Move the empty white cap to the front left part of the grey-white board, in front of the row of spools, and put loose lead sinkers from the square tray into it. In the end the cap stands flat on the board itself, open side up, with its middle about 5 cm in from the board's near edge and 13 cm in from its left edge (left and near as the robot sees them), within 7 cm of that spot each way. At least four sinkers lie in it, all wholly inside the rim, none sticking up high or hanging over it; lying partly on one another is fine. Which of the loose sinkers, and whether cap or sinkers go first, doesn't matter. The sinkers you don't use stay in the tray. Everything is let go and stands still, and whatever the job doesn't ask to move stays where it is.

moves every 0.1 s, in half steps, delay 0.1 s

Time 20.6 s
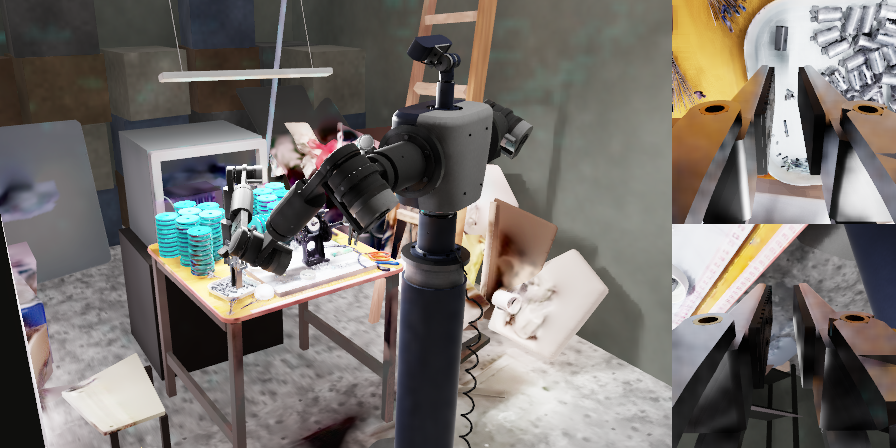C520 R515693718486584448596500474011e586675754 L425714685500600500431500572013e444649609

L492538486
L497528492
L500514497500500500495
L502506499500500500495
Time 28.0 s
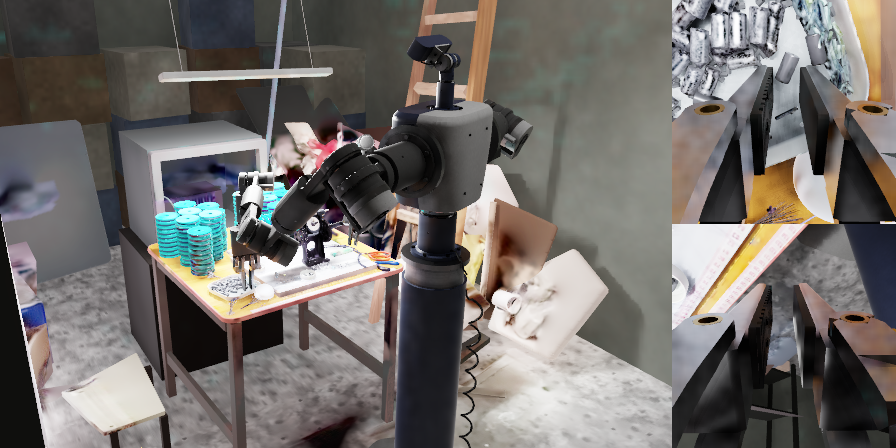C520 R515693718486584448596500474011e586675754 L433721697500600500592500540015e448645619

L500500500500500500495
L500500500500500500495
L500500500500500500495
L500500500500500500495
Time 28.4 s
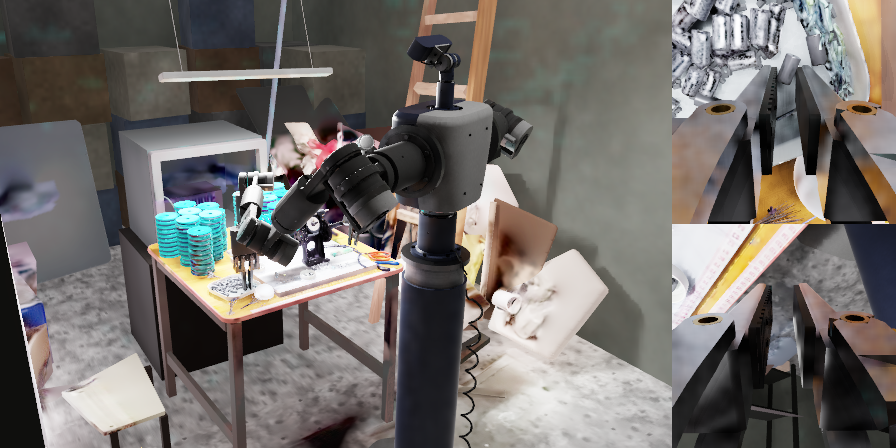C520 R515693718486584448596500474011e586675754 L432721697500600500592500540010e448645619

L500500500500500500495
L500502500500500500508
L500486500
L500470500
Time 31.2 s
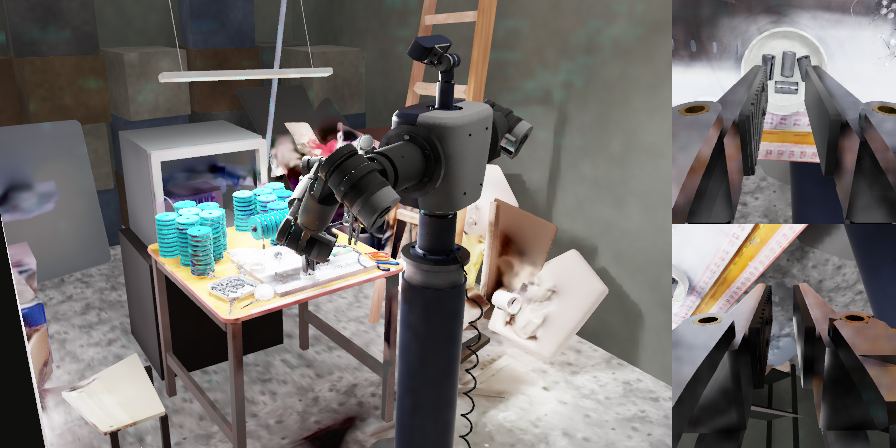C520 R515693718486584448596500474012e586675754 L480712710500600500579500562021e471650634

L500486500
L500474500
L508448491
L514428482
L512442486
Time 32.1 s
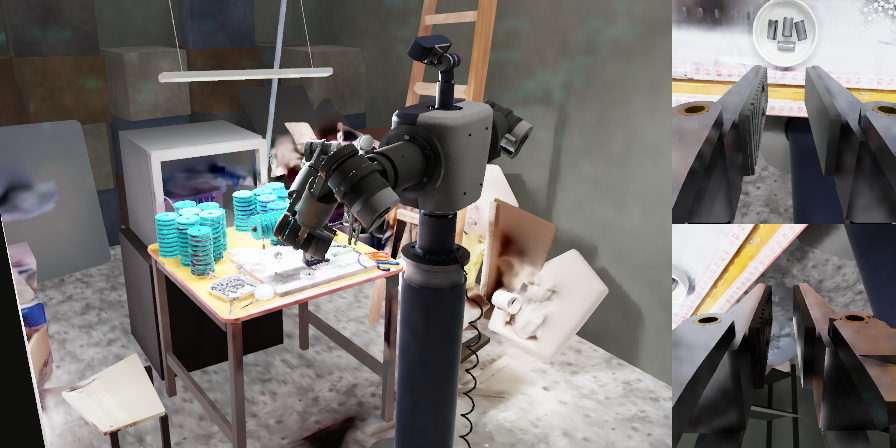C520 R515693718486584448596500474012e586675754 L484698707501600500579499562021e469647635

hold
hold
hold
hold
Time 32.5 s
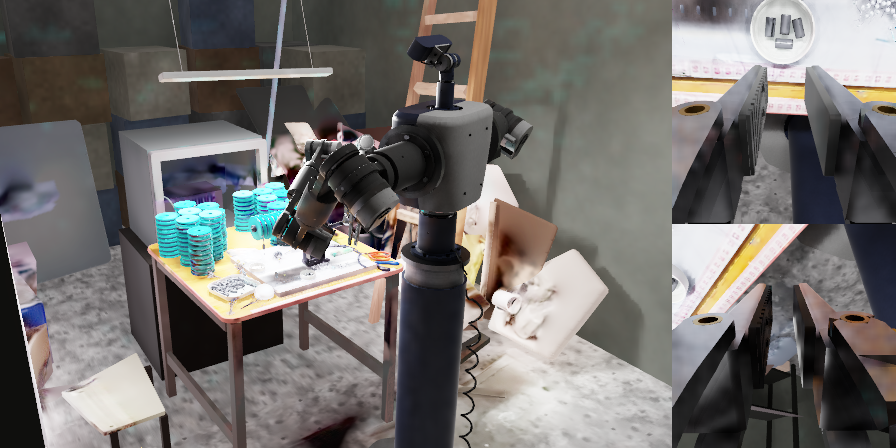C520 R515693718486584448596500474012e586675754 L484698706501600500579499562021e469647635

hold
hold
hold
hold
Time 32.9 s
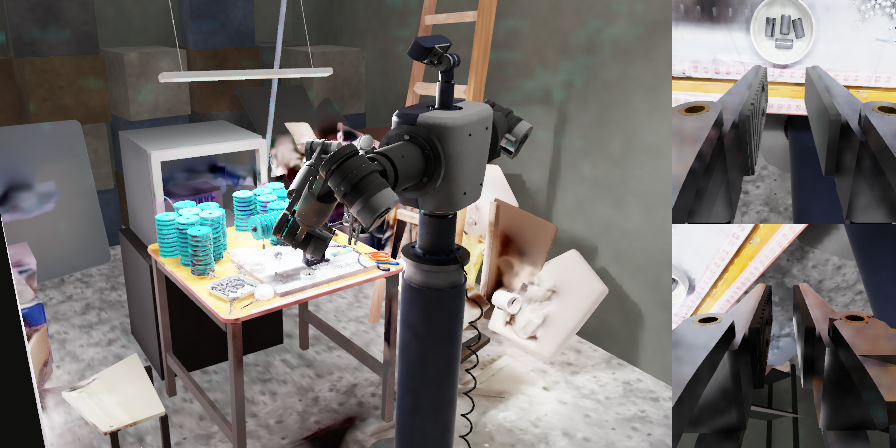C520 R515693718486584448596500474012e586675754 L484698706501600500579499562021e469647635

hold
hold
hold
hold
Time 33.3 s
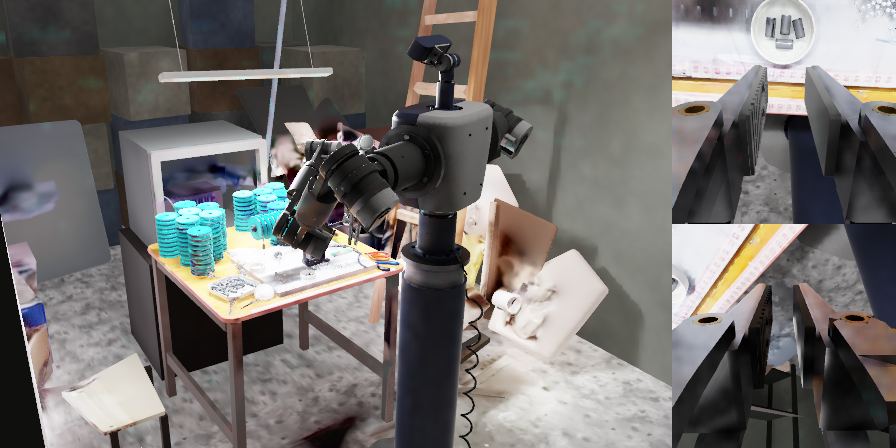C520 R515693718486584448596500474012e586675754 L484698706501600500579500562021e469647635

hold
hold
hold
hold
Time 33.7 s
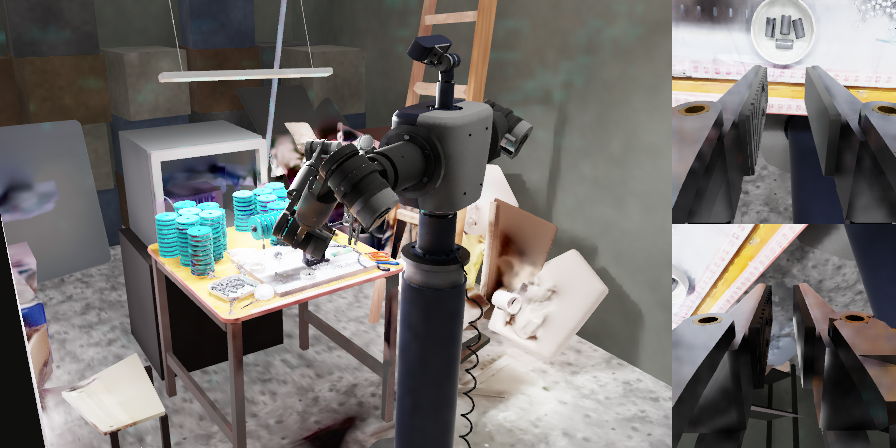C520 R515693718486584448596500474012e586675754 L484698706501600500579500562021e469647635

done
